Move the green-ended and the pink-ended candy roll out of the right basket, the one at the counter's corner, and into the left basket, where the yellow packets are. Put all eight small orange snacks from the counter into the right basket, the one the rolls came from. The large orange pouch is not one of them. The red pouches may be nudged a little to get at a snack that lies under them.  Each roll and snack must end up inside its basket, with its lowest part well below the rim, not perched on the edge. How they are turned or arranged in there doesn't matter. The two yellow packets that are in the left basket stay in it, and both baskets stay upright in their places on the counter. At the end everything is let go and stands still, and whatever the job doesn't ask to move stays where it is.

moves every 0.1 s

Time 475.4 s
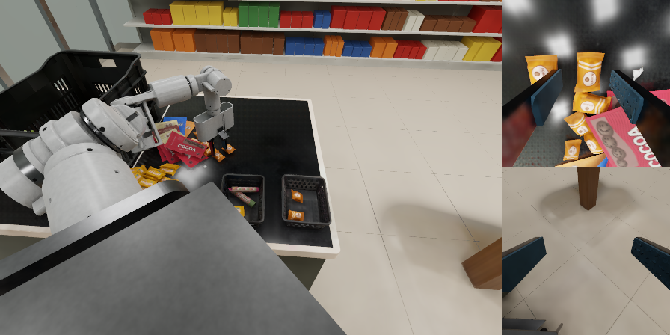C546 R664695237556568546564500423094e566640154 L466667438500600500430500429051e415587392 E552546

L501525500
L501523500
L500513500500500500460
L500503499500500500460
L499500500500500500460
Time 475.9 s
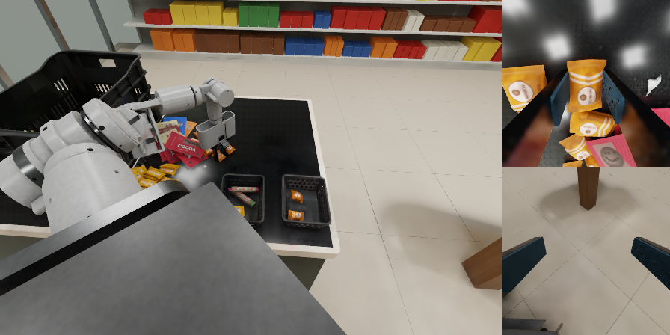C546 R664695237556568546564500423094e566640154 L466677437499600499428499431031e418591391 E552546

L500500500500500500469
L500501500500500500469
L500501500500500500469
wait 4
L500486500
L500472500
L503457499
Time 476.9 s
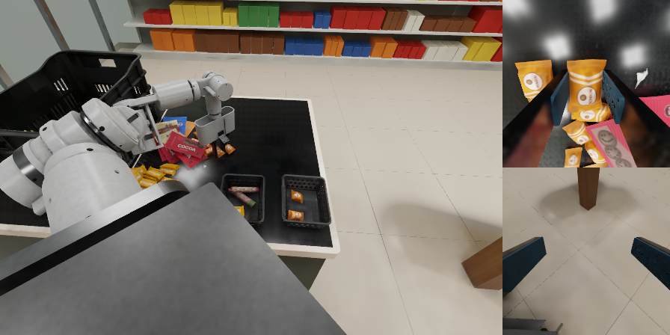C546 R664695237556568546564500423094e566640154 L466668437499600499428499431031e417589392 E552546

L505447497
L521460488500497500490
L537476479500495499490
L546489472500493499490
L552498468500490500490
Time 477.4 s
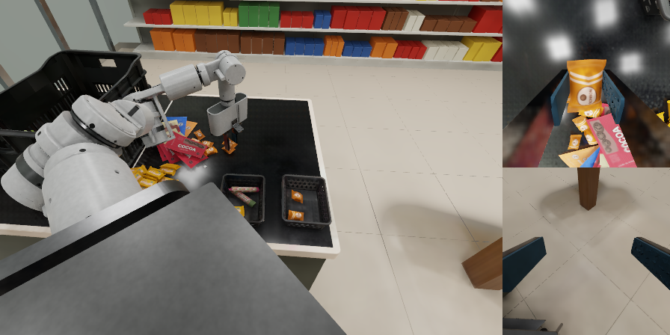C546 R664695237556568546564500423094e566640154 L479653429500600500434500425031e423585395 E552546

L554499468501489500490
L553499468501488499490
L553500467500487499490
L554500467500486500490
L554500467500486500490
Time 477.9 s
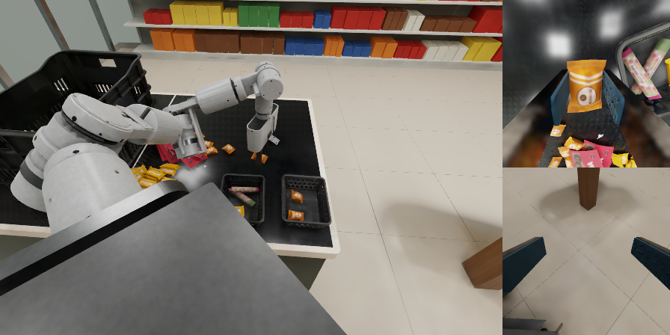C546 R664695237556568546564500423094e566640154 L511653409500600500458500409031e450594391 E552546

L555500466499487499490
L555500466500487499490
L553500467500487500490
L553500466500489500490
L554499466500490499490
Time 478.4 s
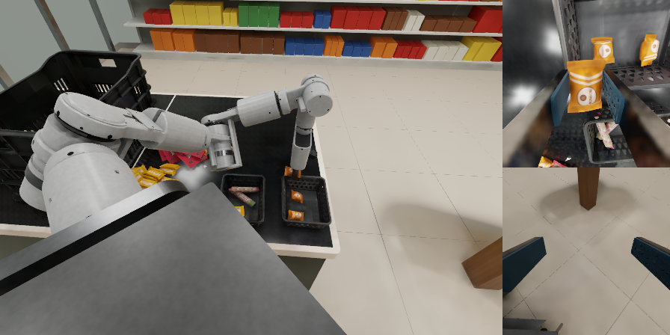C546 R664695237556568546564500423094e566640154 L539653391499600500482500402031e476595381 E552546

L547509470500493499490
L538519476500496500490
L521532486
L507542495
L502536498
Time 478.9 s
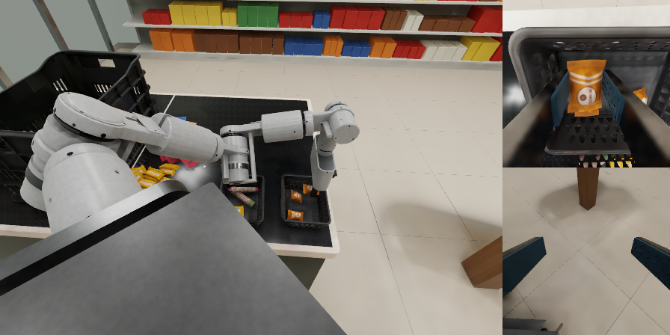C546 R664695237556568546564500423094e566640154 L552667383500600500488500401031e487597372 E552546

L499528499
L499515499500500500514
L500504499500500500510
L500501500500500500507
hold
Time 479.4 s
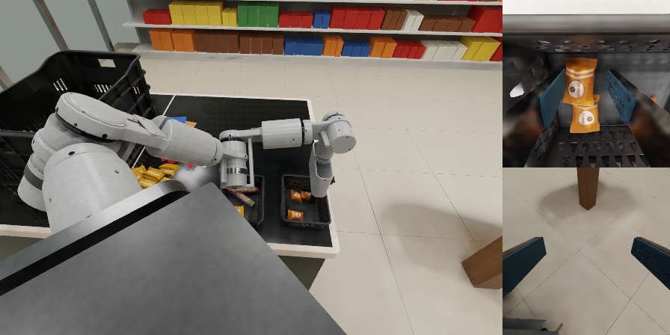C546 R664695237556568546564500423094e566640154 L552673382500600500488500401042e486599371 E552546

hold
hold
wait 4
L500486500
L500472500
L496463505
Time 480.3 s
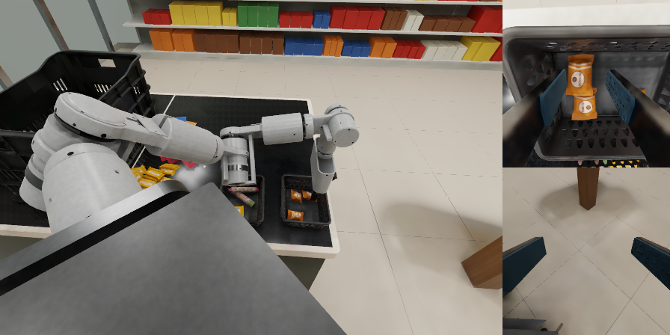C546 R664695237556568546564500423094e566640154 L552665382500600500488500401042e486597373 E552546

L489458510
L474472523500504500500
L462488534500508500500
L455497539500510500505
L453501540500512500505
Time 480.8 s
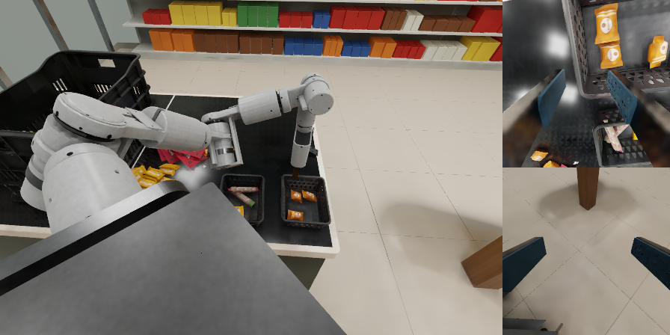C546 R664695237556568546564500423094e566640154 L538654396501600500477500403044e475594383 E552546

L451502542500512501505
L452501542500513501500
L453501541500514500500
L452501541500514500500
L452501541501515500506
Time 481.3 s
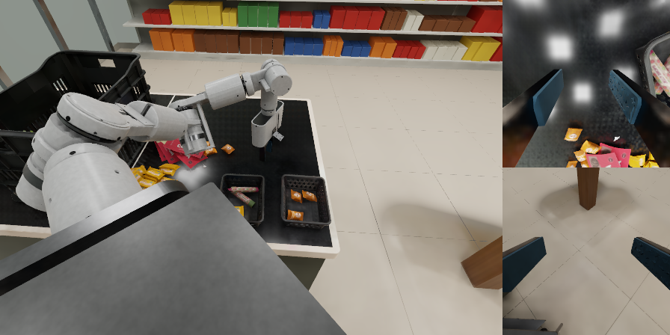C546 R664695237556568546564500423094e566640154 L510655420500600500448500415050e451590393 E552546

L452501541501514500506
L453501540500513501500
L452500541500513501500
L454500540500512500500
L454501540500509500500
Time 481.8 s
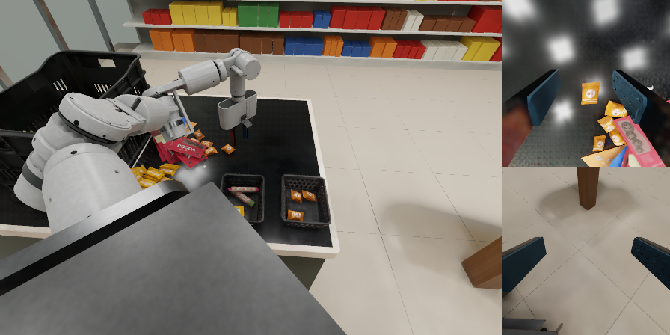C546 R664695237556568546564500423094e566640154 L487655440500600500428499430054e436583397 E552546

L463511531500506500500
L472522523500503500500
L487524512
L495524503
L499514500
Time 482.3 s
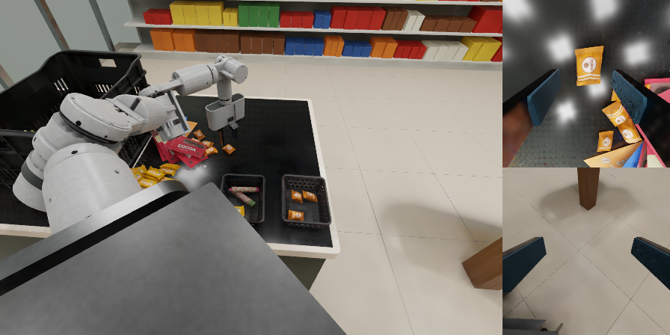C546 R664695237556568546564500423094e566640154 L475665450500600499424499434054e434582397 E552546

L500504500
hold
hold
hold
L499512499500499500500
L499523497500498500500
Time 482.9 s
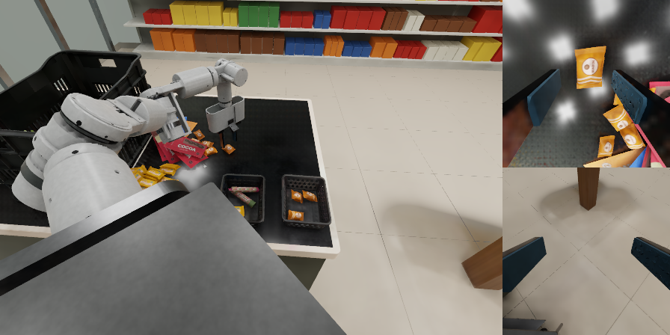C546 R664695237556568546564500423094e566640154 L475669451500600500425500434054e434584397 E552546

L499525497
L499524499
L500513500500500500460
L500503500500500500460
L500501500500500500460
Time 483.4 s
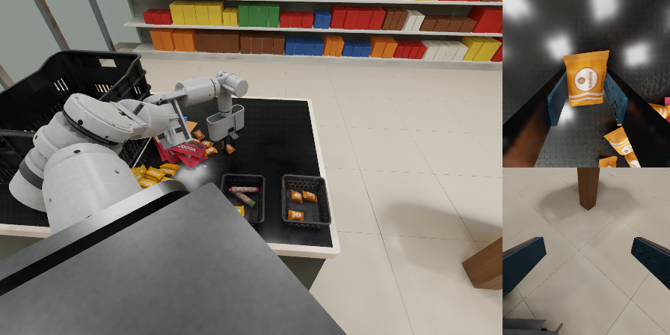C546 R664695237556568546564500423094e566640154 L475677450500600499426499433034e435587395 E552546

L500500500500500500466
L500500500500500500467
L500501500500500500467
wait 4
L500486500
L500472500
L502458498
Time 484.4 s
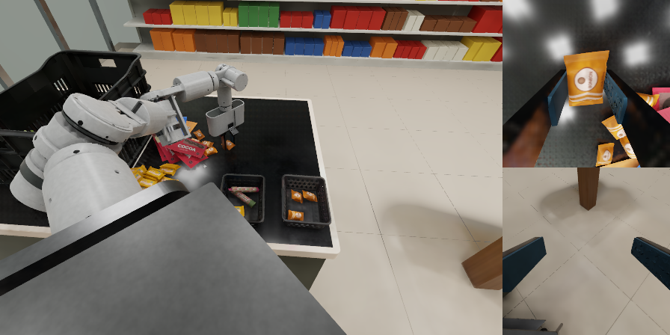C546 R664695237556568546564500423094e566640154 L475668449500600500425499433034e434585396 E552546

L504448495
L515460483500498500490
L526476470500496500490
L533490459500494500490
L539498454500491499490
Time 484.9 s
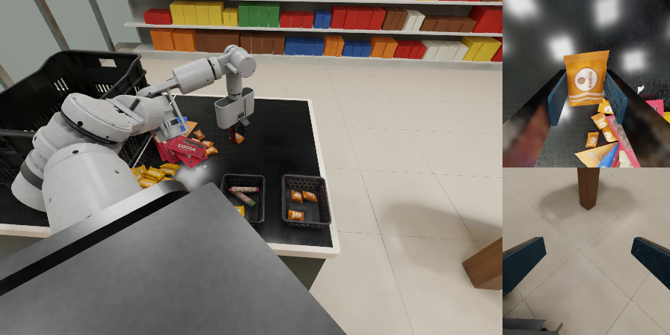C546 R664695237556568546564500423094e566640154 L488652435501600500432500426034e434584397 E552546

L540501453500490500490
L539501453500490500490
L540500453500489499490
L540501453499487500490
L541501452499487500490
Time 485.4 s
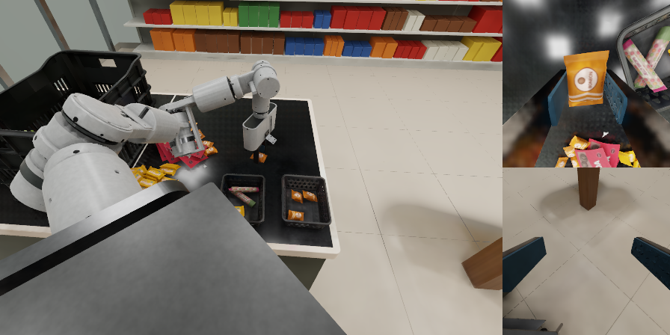C546 R664695237556568546564500423094e566640154 L508653409500600499452499412034e447593392 E552546

L541501452500488500490
L541501452500488500490e542520480
L542501452500488499490e544518477
L542501451500488499490
L540500452500489500490
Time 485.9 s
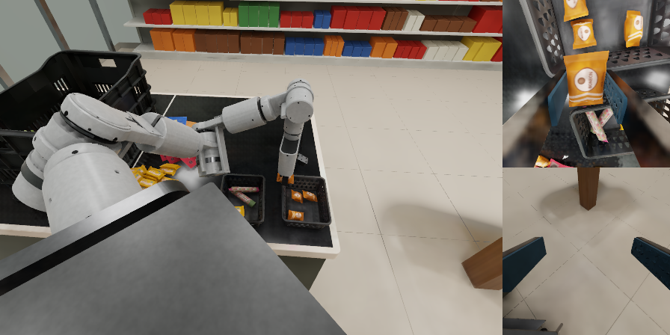C546 R664695237556568546564500423094e566640154 L530653383500600500475500403034e469601381 E552546

L541500451499491500490
L541500451499491500490
L533510461500494500490
L528521467500497499490
L515533482
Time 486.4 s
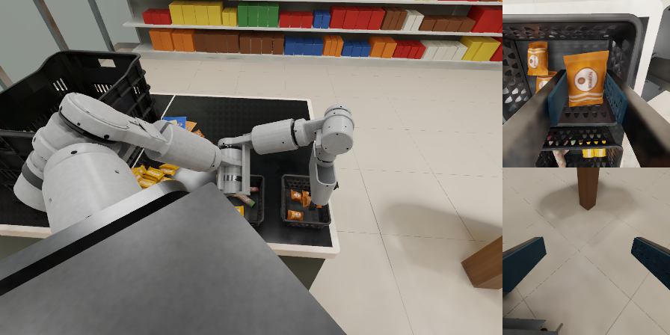C546 R664695237556568546564500423094e566640154 L547659363501600500488500401034e485605368 E552546

L505541494
L500536498
L499528499
L500515500500500501514
L500504500500500501510
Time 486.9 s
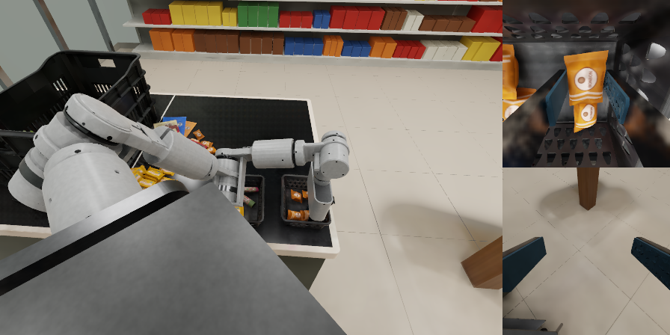C546 R664695237556568546564500423094e566640154 L547673362500600500488500401037e482610365 E552546

L500500500500500500507
L499500499
hold
hold
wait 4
L500486500
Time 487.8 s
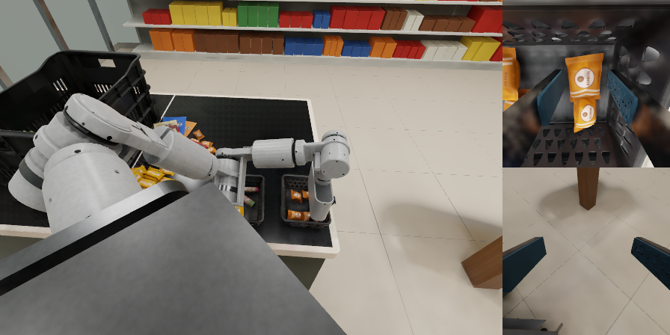C546 R664695237556568546564500423094e566640154 L548673362500600500488500401045e483610365 E552546

L500471500
L495461507
L488456513500501500500
L474473527501504500500
L462490540502507500500
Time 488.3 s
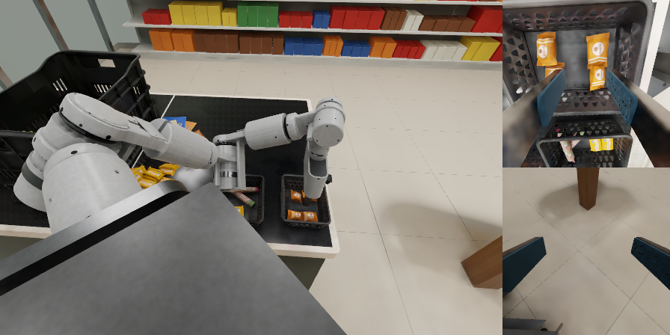C546 R664695237556568546564500423094e566640154 L540654370501600501483501401045e479603373 E552546

L455498545502508501500
L453501547503508502500
L453502547503509502500
L453502547503511502500
L453501548503511502500
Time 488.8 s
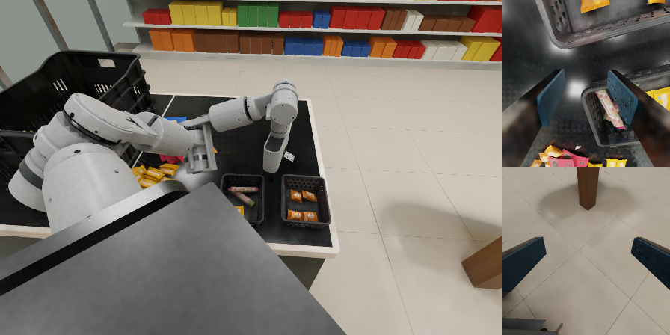C546 R664695237556568546564500423094e566640154 L515655396498600506464505407045e455601386 E552546

L454501546503512502500
L454501546503512503504
L452501547503512503500
L453500547503513503500
L452500547504513504500
